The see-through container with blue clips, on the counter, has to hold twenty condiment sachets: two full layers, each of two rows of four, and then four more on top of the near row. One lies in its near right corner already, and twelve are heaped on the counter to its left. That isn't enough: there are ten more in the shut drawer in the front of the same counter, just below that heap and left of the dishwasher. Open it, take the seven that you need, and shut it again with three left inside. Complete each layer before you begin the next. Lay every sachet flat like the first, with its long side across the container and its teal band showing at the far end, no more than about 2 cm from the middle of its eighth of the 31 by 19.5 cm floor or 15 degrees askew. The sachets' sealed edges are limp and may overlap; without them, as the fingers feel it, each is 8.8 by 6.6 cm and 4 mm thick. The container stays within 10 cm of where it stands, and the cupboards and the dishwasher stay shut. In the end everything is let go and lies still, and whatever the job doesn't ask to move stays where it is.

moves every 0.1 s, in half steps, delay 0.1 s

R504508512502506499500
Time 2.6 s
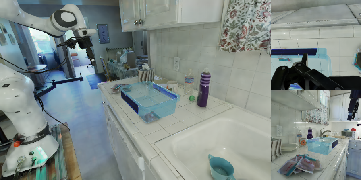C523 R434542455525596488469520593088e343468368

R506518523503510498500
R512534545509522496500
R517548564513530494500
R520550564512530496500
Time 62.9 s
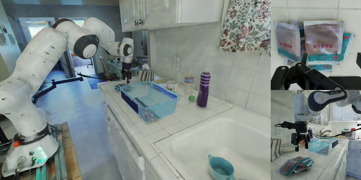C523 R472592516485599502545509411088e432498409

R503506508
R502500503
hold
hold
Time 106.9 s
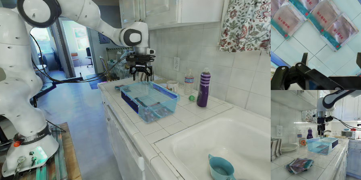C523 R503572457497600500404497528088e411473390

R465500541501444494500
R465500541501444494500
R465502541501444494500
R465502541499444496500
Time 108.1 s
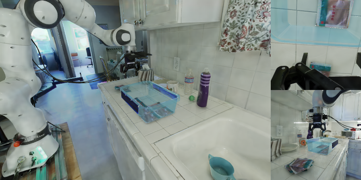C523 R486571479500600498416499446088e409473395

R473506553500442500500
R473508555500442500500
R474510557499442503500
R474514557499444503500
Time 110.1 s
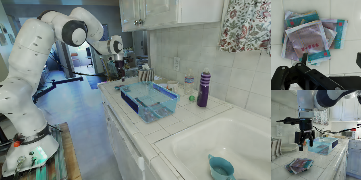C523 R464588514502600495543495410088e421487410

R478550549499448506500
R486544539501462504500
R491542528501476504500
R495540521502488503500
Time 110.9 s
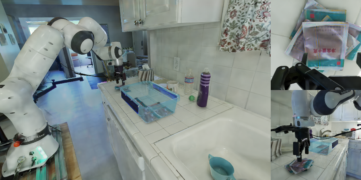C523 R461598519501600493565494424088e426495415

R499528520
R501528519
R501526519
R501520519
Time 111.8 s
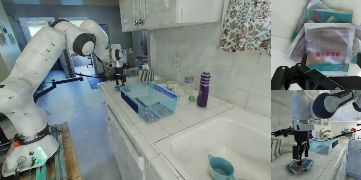C523 R460602520501600493566494425088e427497416

R499508513
R498506508
R499502506
hold
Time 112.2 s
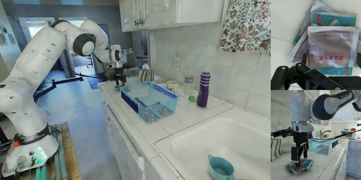C523 R460603522502600494566494425088e426497417

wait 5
R498502497501502502500
R498502497502502503500
R498502497
R498502497
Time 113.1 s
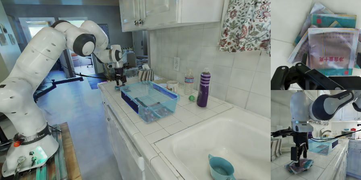C523 R461603522502600495566495425088e426497417

R497500495502502503468
R497500495502502503468
R497500495501502502470
R497500495501500502480
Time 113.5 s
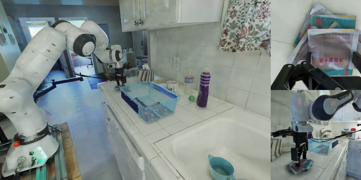C523 R461604522501600495565496424071e426498417

R494500495501500502490
R494500495500500500491
R494500495500500500491
R494500495500498500491
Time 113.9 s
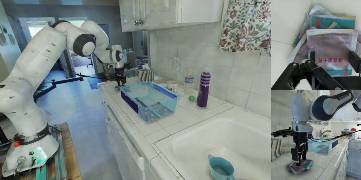C523 R461604522501600496565497424064e427498417

R494500495
R495500496
R497500495
R498500497
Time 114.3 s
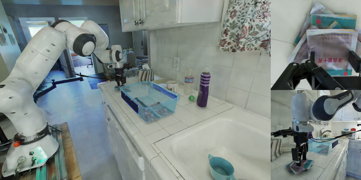C523 R460604522500600496566497425064e427497416

R499482496
R502466496
R505432479500514500490
R510400462502528499490
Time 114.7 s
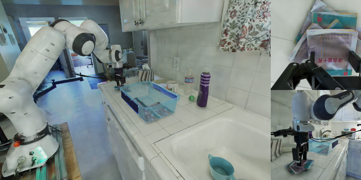C523 R460602522500600497566497425064e426496415

R513398455499532498490
R510410452498532497490
R505442465497522495490
R500468478498514497490
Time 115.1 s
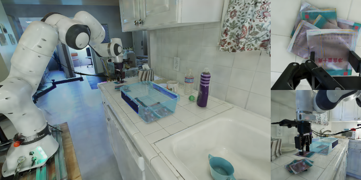C523 R461590517499600498556499417064e423489410

R499484488496510498490
R501490497497508499490
R503490501499506498490
R506488501
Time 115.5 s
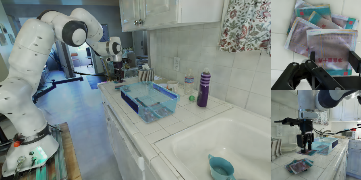C523 R460589515500600497553497415064e421486409

R506488501
R506488501
R504490502
R504494502
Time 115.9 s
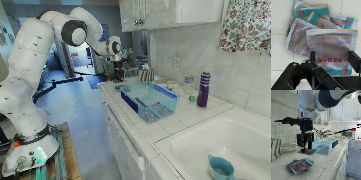C523 R461588514501600497552497414064e421486409

R503498505
R501500504
R501502504
R501502504
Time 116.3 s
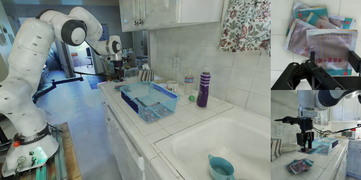C523 R461587514501600497551497414064e421486409

R499504506
R499504506
R499504506
R499504506
R501504504
R499504503
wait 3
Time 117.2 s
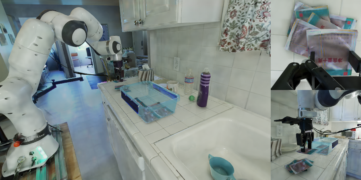C523 R461587515501600497551497414064e421486409

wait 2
R504496495500506500490
R506494491500512500490
R514488481500528500490
R518482470500540500490
R524476461502550499490
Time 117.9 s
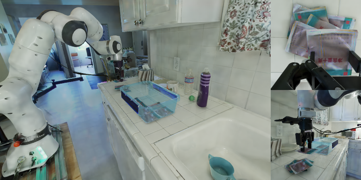C523 R462587515500600497545497411064e421486409

R526470453501554497490
R525466449499556496490
R523466445499558496490
R521468442499558496490
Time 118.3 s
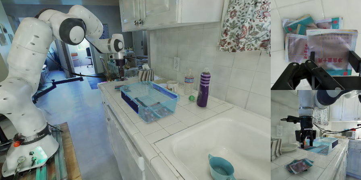C523 R466583511499600498521498402064e420485407

R518470439498558494490
R517472437497558495490
R517474437498560497490
R517474437499560496490
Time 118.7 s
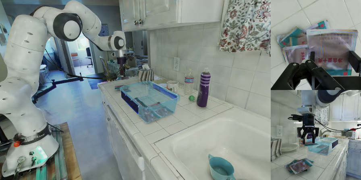C523 R470579506500600498492498400064e418481404

R520474438499560496490
R520476438499558496490
R520478438499558496490
R520482438499558496490
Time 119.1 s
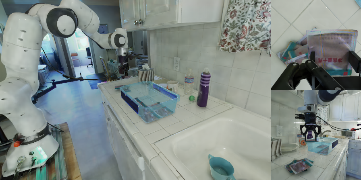C523 R474576501500600498464498407064e415479402

R519484436499560496490
R522486436499560496490
R522486436499560496490
R523488438499560496490
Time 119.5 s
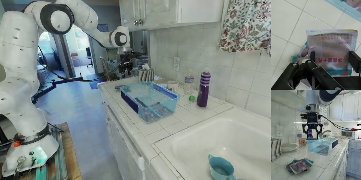C523 R478573495500600498439498421064e413477400

R523490438499560496490
R523492438501560494490
R523494438501558494490
R523496438501558494490
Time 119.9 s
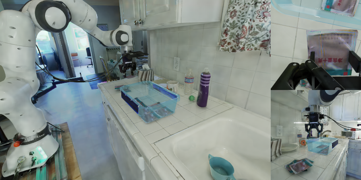C523 R482572489500600497419498442064e411475398

R522498441501560494490
R523500442504560495490
R525502444504560495490
R526502443503560493490
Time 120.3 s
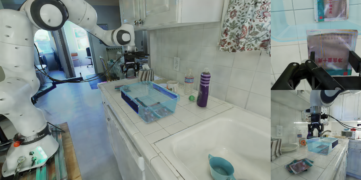C523 R487572482500600497405499467064e410474397

R526502443503560493490
R526500446503560493490
R526500446504560495490
R525500444504560495490
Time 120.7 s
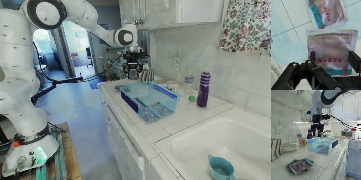C523 R491572476500600497400500496064e410474396

R525500444504558495490
R525500444503558493490
R525500444503560493490
R523500445503560493490
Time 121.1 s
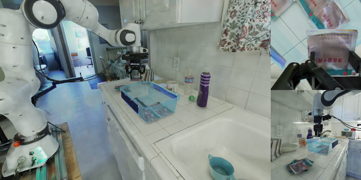C523 R496572470500600497403501524064e410473394

R523500445504560495490
R523500445504560495490
R525500444504560495490
R525502444504560495490
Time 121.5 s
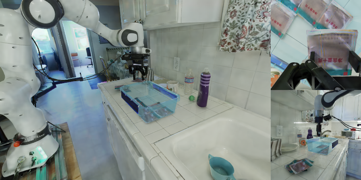C523 R501572464500600497414502551064e410473393

R523502445504560495490
R524506447504560495490
R524508450504560495490
R525518451504558495490
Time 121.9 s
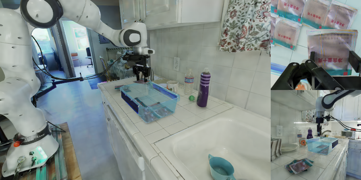C523 R506572458501600498432502574064e411473392

R524526454504558495490
R527552462504540495490
R528574471502526496490
R532594476503514498490
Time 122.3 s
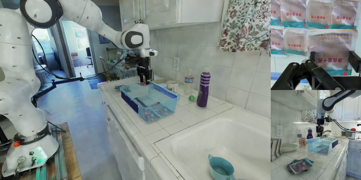C523 R510576453502600498452502588064e412474392

R525578480502508499490
R524582486
R525580490
R526578492498502494490
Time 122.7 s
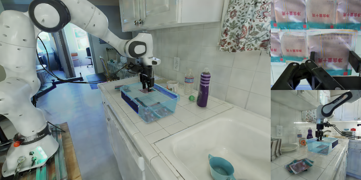C523 R512588452500600500455500589064e418478393

R526574492498502494490
R520552491497502495490
R518542490497502495490
R518534490497502492490
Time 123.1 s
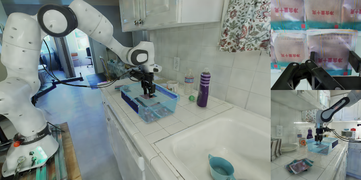C523 R514598453499600500455499589064e423481394

R519532492497502492490
R518532490497502492490
R515530490497502495490
R514526488497502495490
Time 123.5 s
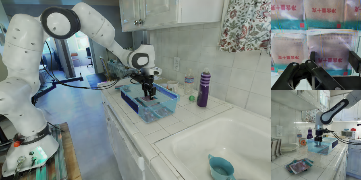C523 R515602453500600500455500589064e425483394

R516524489497502495490
R516524489497502492490
R516522489497502492490
R514516488497502492490
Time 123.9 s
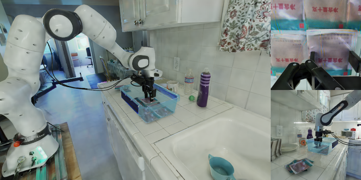C523 R515605453500600500455500589064e426485395

R512510489497502495490
R511506488497502495490
R511504488497502495490
R511504488497502495490
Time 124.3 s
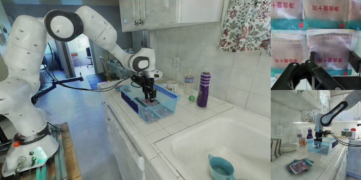C523 R516606453500600500455500589064e427485395

R509504489
R505504494
R501504497
hold
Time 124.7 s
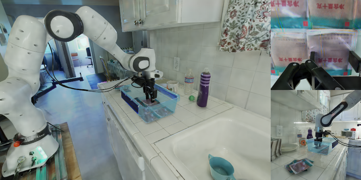C523 R517606452502600499456502590064e427485395

hold
hold
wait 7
R499496498
R499496498500500500514
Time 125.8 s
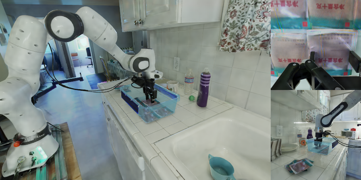C523 R517607452502600499456502590065e427485395

R499496498500500500507
R499496498500500500507
R499496498
R499496498
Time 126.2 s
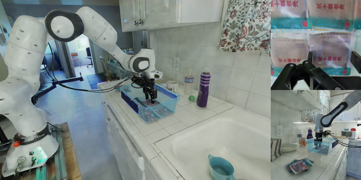C523 R517607452502600499456502590071e427485395

hold
hold
hold
hold
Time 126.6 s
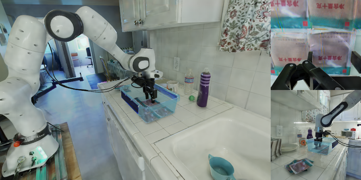C523 R517606452503600499456502590071e426485395

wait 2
R499484498
R496466498
R488422496
R477386492
R463356492
R452342494
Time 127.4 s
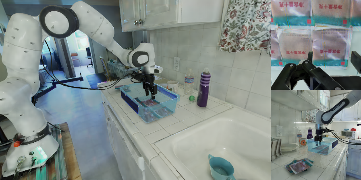C523 R517596451504600498457504590071e422481394

R436362513503508505516
R425386532503516505516
R422430552503530505513
R422464566503542505500
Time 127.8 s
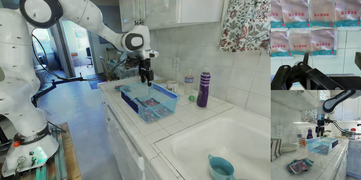C523 R511575452505600497462504592086e411473392

R424490577503550505500
R428502582505554507500
R432504581505554507500
R434502580503554505500
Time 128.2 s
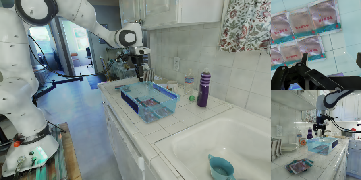C523 R501572462505600497485504599088e406471394

R436500580503556505500
R435498582503556505500
R436498580502556503500
R436498580502556503500
